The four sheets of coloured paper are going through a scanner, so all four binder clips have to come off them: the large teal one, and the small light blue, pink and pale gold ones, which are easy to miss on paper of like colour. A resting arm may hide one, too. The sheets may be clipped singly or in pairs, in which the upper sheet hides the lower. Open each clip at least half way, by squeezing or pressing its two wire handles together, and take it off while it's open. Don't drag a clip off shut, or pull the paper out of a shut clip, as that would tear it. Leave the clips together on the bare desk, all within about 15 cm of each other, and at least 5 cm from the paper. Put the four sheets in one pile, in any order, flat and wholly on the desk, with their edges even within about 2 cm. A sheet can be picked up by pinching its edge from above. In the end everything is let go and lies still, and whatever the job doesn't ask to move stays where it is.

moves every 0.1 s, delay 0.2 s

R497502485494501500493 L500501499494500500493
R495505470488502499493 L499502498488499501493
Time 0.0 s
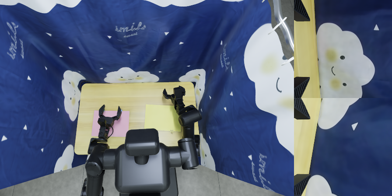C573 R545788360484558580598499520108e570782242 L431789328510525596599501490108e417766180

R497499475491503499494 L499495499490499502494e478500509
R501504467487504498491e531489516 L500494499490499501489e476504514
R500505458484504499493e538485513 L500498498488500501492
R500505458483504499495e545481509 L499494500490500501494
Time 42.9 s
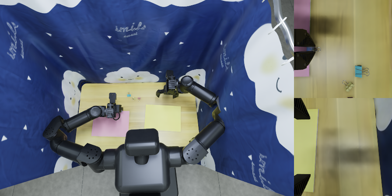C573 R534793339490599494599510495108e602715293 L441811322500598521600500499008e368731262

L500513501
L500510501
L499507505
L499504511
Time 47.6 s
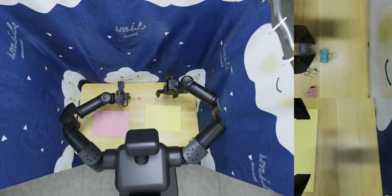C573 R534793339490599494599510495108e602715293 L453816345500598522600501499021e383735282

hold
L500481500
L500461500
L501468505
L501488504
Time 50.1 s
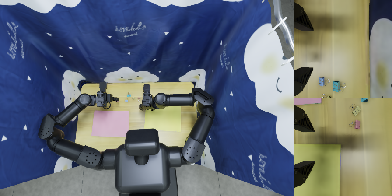C573 R496801316495600497600505496065e581723306 L426799336500598521600500499079e367722263

R469508478500498499491 L477491495501500500512
R482505487e479498507 L488494498500500500505
R482505487500499499488e478497507 L487495499500499500515
R476505486501500498489 L482494496500500500514
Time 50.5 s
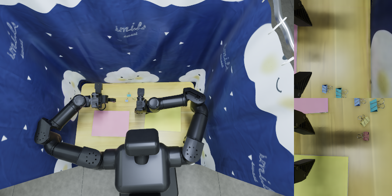C573 R487803310496600498600504497055e572726309 L419796334500598521600500499094e364720258

R470507480501499499492 L476492495501499500512
R482505487 L486494498501500500506
R483506487500500499488 L496497501
R476507485500500498488 L501499502
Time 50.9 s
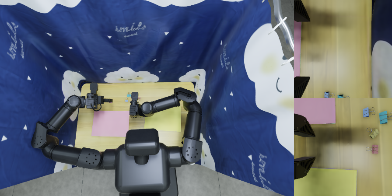C573 R477805304497600499600503498044e560726311 L412794332500598521600500499108e362719254

R472507480500499499491e464503501
R482505488e477499500
R486504491500500499488
R486504492500500499489
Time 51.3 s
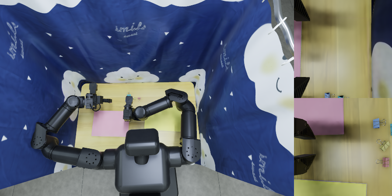C573 R468807298498600499600502498033e550728311 L411794332500598521600501499108e362719253

R486504490500499499491
R490503493
R492503495
R493503496
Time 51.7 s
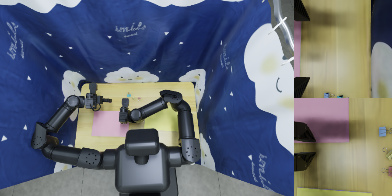C573 R462808295499600499600501498022e543728310 L411794332500598521600500499108e362719253

R494502495
R494502496
R495502496
R495503496501501499500
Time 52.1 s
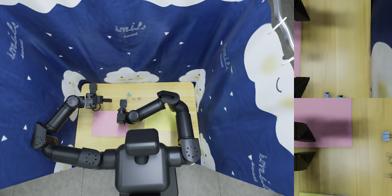C573 R459809293499600499600501498022e539729310 L412794332500598521600500499108e362719253

R497502497
R499501498
hold
hold
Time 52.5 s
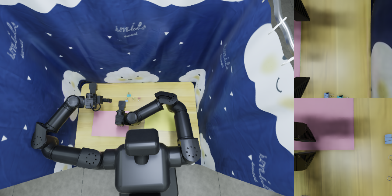C573 R458809292500600500600500498022e537730309 L412794332500598521600500499108e362719253

R501512500
R502523499500499500500
R503523497
R502517498
R500513499
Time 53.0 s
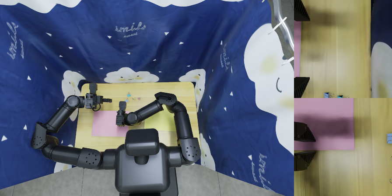C573 R458815292500600501600500498022e537732308 L412794332500598521600500499108e362719253

R500511499
R500506499499500500478
R501502500499500500478
R501501500500500500486
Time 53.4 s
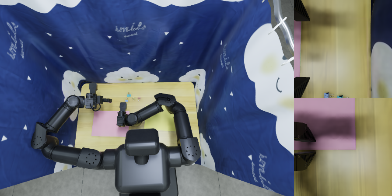C573 R458820292500600500600500498018e536734308 L412794332500598521600500499108e362719253

R501501500500500500491
R501501500500500500491
R501501500500500500491
R501487500
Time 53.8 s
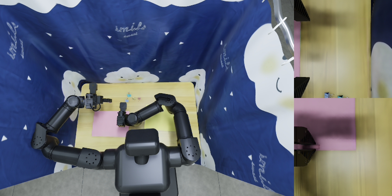C573 R458820292500600500600500498009e536734308 L412794332500598521600500499108e362719253

R501472500
R497477502
R497491502
hold
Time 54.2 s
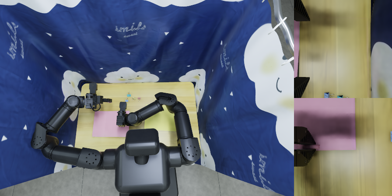C573 R459814291500600500600500499009e537732308 L412794332500598521600500499108e362719253

hold
R500510500
R501520500
R503517499
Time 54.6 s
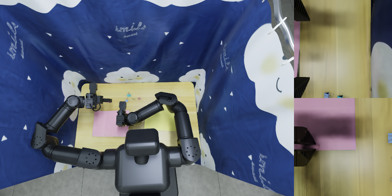C573 R458814292500600500600500498009e537731309 L412794332500598521600500499108e362719253

R501506499500500499514
R499501500500500500513
R499500500500499500511
R499500500500499500505
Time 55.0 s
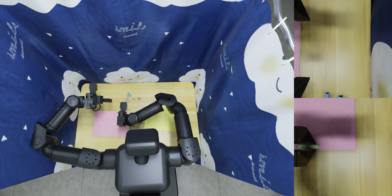C573 R459819292500600500600500498013e537733308 L412794332500598521600500499108e362719253

hold
hold
hold
hold
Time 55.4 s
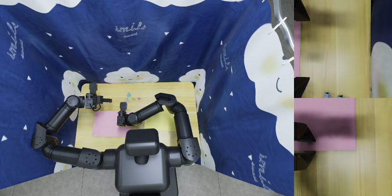C573 R459819292500600500600500499021e537733308 L412794332500598521600500499108e362719253

R500501500
R500503500
R500505500
R500506500
R500504499500500500478
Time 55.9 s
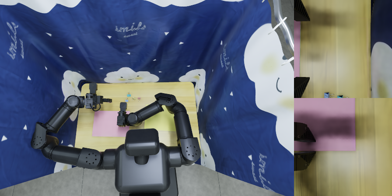C573 R459819292500600500600500499021e537734308 L412794332500598521600500499108e362719253

R500502499500500500478
R502503499499500499485
R502503499499500500491
R502502499500501500491
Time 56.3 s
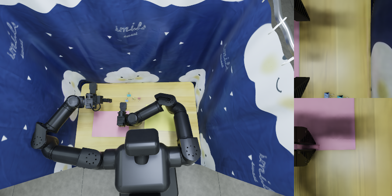C573 R458820292500600500600500499009e537734308 L412794332500598521600500499108e362719253

R502502499500501500491
R501487499
R501473499
R497477502
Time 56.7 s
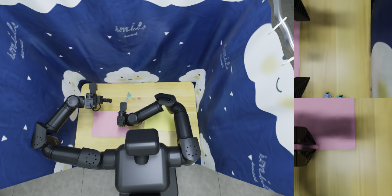C573 R459820292500600500600500499009e537734308 L412794332500598521600500499108e362719253

R497490503
R500497501
R500498501
hold
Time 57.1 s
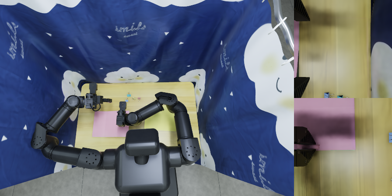C573 R459814291500600500600500499009e537731309 L412794332500598521600500499108e362719253

hold
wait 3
R515500502
R529499505
R537500507
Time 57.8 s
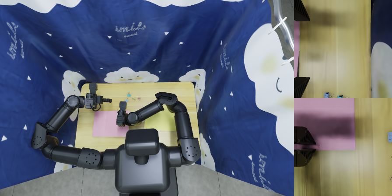C573 R460813292500600500600500498009e539731309 L412794332500598521600500499108e362719253

R522501503
R523501503
R530500504500501500491
R538501506
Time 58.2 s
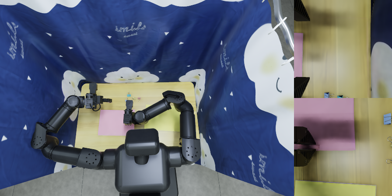C573 R471813294500600500600500498009e550730310 L412794332500598521600500499108e362719253

R523501502
R523501503
R530500504e527487499
R537501506e533485497
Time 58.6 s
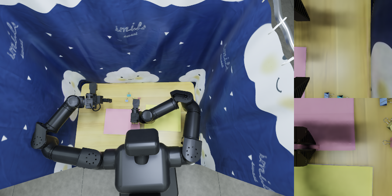C573 R482813296500600500600500497009e561728310 L412794332500598521600500499108e362719253

R524500504
R524501503500501499491
R530500504
R537501505
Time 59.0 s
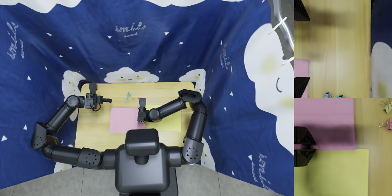C573 R493813298500600500600500497009e572724309 L412794332500598521600500499108e362719253

R523501503
R523501503500501499491
R530500504
R537500505499501500491
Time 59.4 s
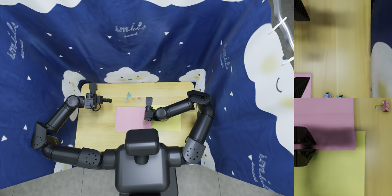C573 R504813299500600500600500496009e583721305 L412794332500598521600500499108e362719253

R523500503
R524501504
R530501504500501500491
R538501505
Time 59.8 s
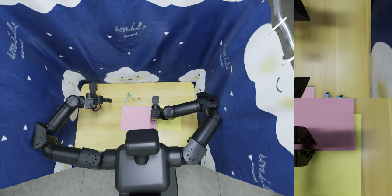C573 R516813301500600500600500495009e594718299 L412794332500598521600500499108e362719253

R523500502
R523500502
R530500502
R538501503
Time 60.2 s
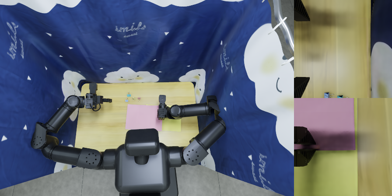C573 R527812303500600500600500494009e604716291 L412794332500598521600500499108e362719253

R523501502
R523500500
R531500499
R535501499
